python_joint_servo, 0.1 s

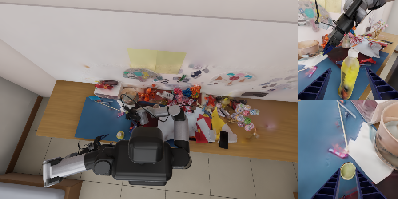R joints -89 -24 93 -96 -46 37 -32, 353 182 77, 28 62 -74, 86 -50 -10, 31. L joints 51 87 -29 -102 22 -79 80, 109 285 180, 60 -80 -5, -79 -60 11, 74. Camera 66 -43 1244, 34 2 -94, 2 -100 -1
right.servo_j([-1.561, -0.419, 1.618, -1.672, -0.797, 0.640, -0.551])
right.gripper.move(0.031)
left.servo_j([0.885, 1.521, -0.502, -1.773, 0.376, -1.387, 1.402])
left.gripper.move(0.074)

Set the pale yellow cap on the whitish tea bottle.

right.servo_j([-1.496, -0.593, 1.529, -1.775, -0.929, 0.461, -0.625])
right.gripper.move(0.024)
left.servo_j([0.794, 1.598, -0.412, -1.763, 0.338, -1.463, 1.234])
left.gripper.move(0.060)
